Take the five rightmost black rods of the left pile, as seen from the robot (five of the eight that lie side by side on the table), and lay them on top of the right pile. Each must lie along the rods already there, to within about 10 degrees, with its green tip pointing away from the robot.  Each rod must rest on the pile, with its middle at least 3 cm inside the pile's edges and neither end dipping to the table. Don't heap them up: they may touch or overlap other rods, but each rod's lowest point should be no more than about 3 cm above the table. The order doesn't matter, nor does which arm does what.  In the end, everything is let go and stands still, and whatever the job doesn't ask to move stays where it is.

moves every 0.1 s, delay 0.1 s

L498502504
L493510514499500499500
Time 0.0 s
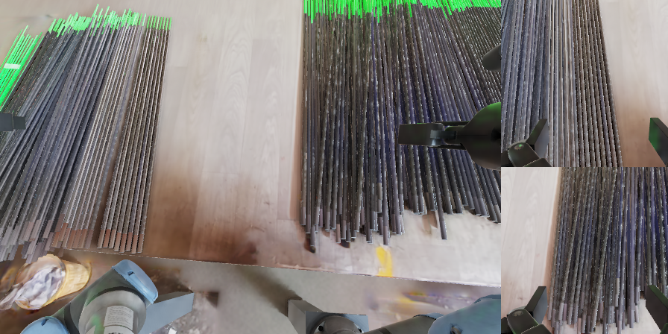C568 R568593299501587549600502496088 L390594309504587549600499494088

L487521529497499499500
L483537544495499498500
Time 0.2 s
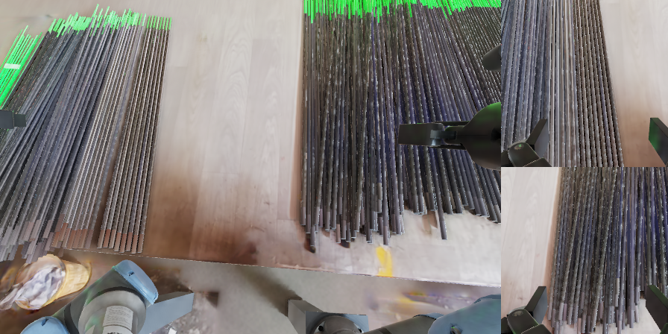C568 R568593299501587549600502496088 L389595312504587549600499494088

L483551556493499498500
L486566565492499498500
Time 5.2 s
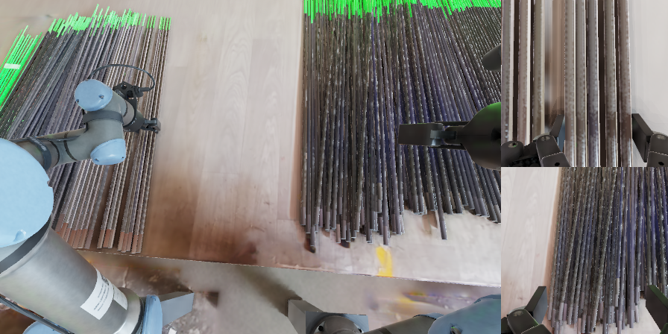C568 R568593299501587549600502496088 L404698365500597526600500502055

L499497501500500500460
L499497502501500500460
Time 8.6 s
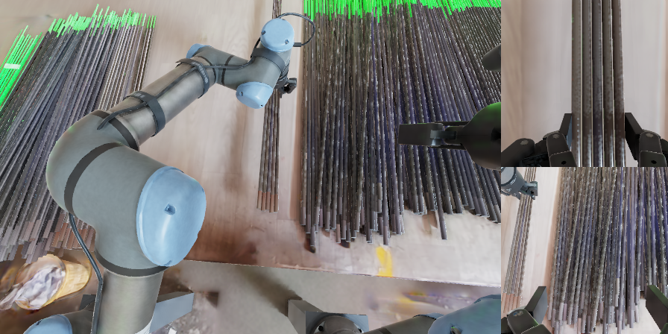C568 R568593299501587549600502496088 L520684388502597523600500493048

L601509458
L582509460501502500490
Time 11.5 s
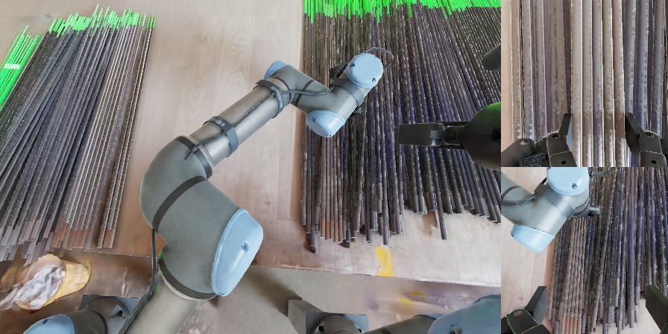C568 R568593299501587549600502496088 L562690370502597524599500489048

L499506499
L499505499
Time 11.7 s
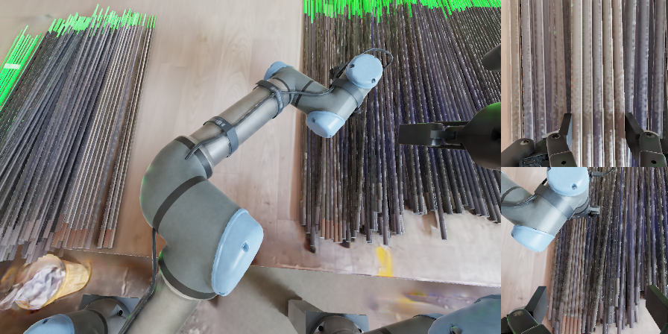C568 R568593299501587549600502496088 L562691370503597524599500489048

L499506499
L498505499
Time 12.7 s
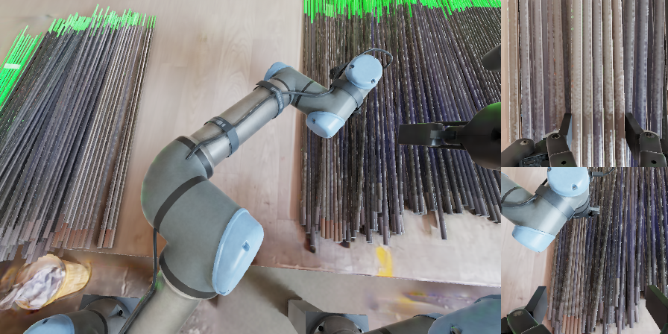C568 R568593299501587549600502496088 L562691371503597525599500489048

L499498499500500500516
L500497500500500500511
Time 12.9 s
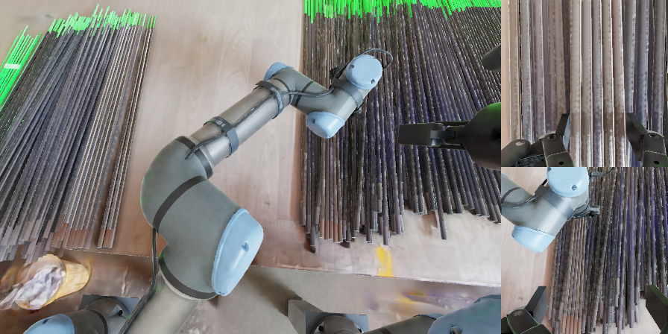C568 R568593299501587549600502496088 L562691371503597525599500489059

L500487500500500500523
L500477500500500500524
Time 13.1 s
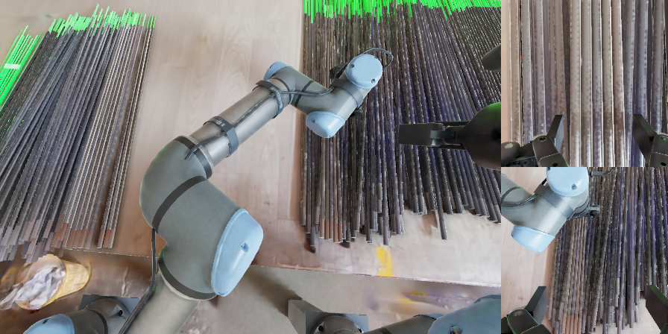C568 R568593299501587549600502496088 L562691370503597525599500489065

L495458495500500500522
L488448490500500500510
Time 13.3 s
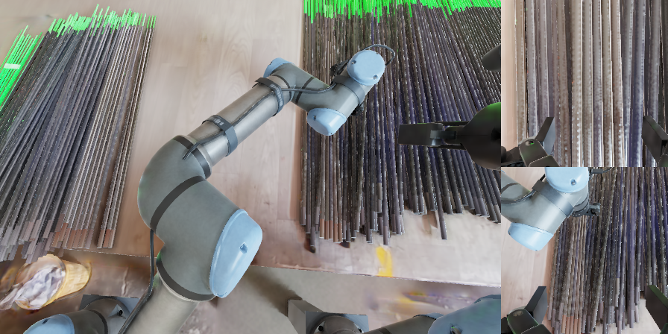C568 R568593299501587549600502496088 L562686370503597525599500489083

L480445482
L475450479
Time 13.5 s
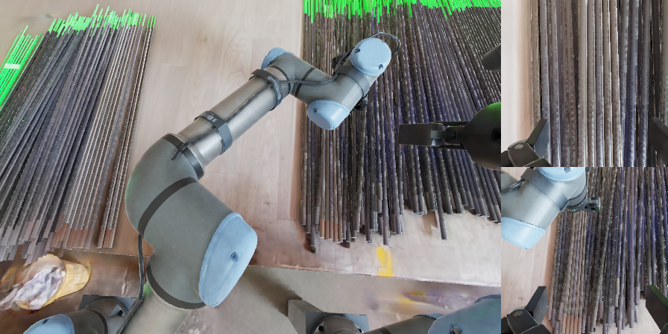C568 R568593299501587549600502496088 L559674367503597525599500489087

L482470486
L491487495
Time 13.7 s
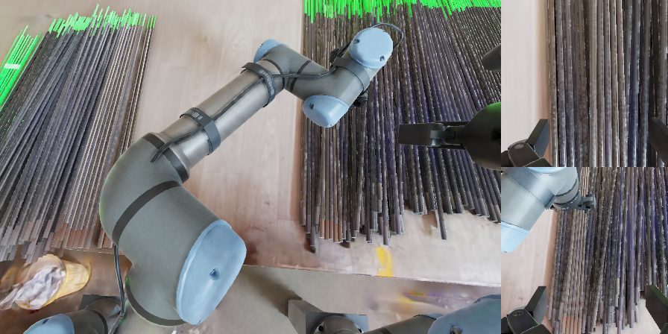C568 R568593299501587549600502496088 L555668364503597525599500489087

L499501501
L499502501
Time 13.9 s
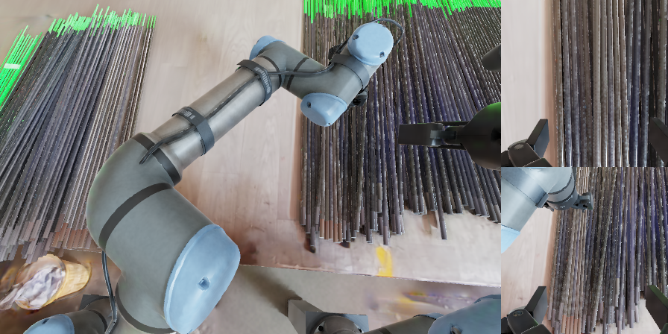C568 R568593299501587549600502496088 L554666363503597525599500489087

L500502500
hold
hold
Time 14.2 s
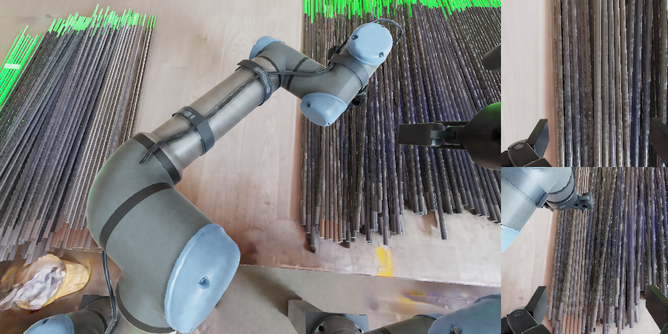C568 R568593299501587549600502496088 L554666363503597525599500489087

hold
hold
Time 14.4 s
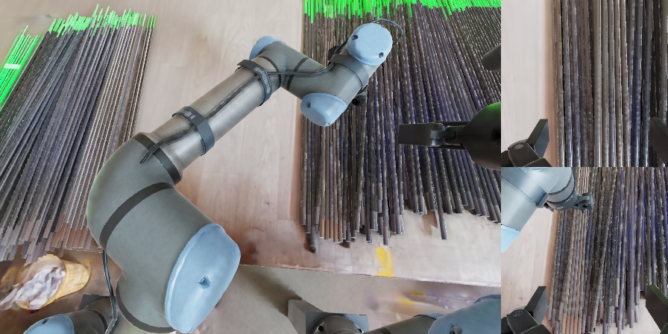C568 R568593299501587549600502496088 L554666363502597524599500489087

hold
hold
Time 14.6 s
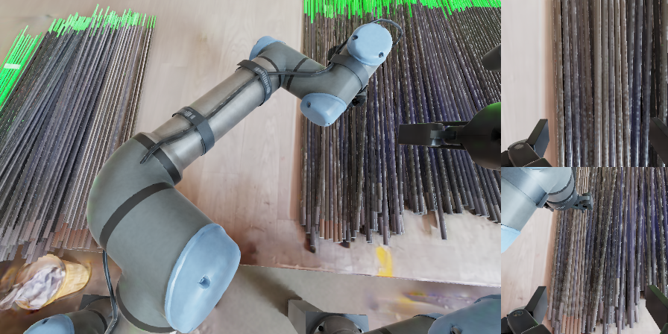C568 R568593299501587549600502496088 L554666363502597524599500489087

hold
hold
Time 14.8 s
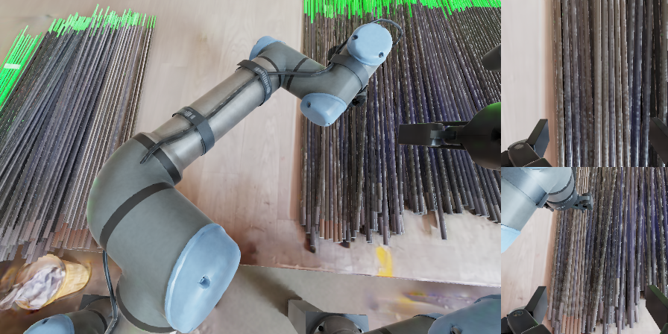C568 R568593299501587549600502496088 L554666363502597525599500489087

hold
hold
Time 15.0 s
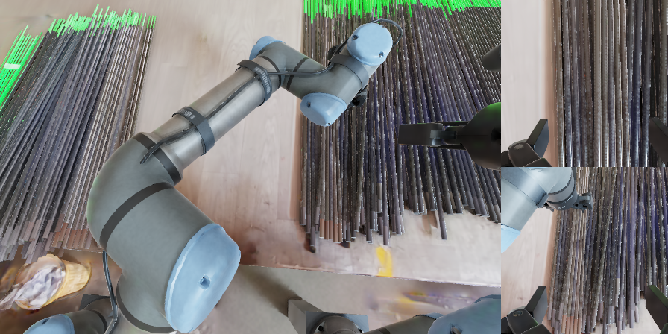C568 R568593299501587549600502496088 L554666363503597525599500489087

hold
hold
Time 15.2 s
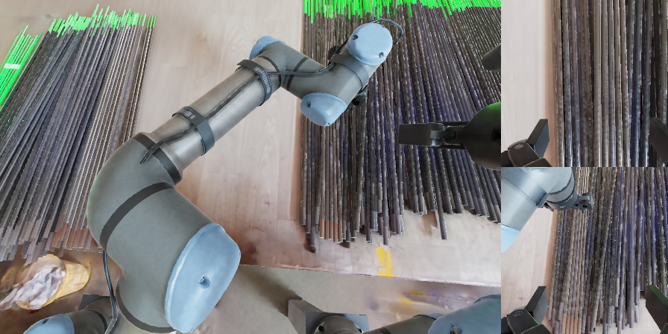C568 R568593299501587549600502496088 L554666363503597525599500489087

hold
hold
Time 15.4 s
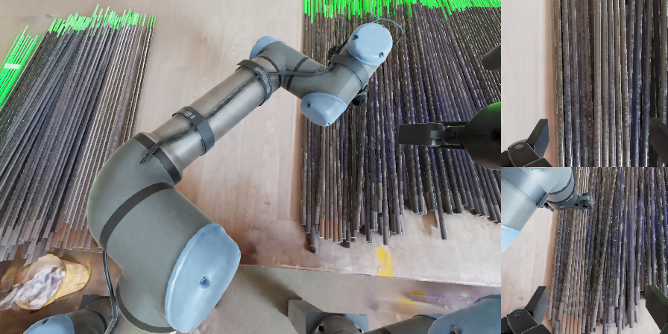C568 R568593299501587549600502496088 L554666363503597525599500489087

done
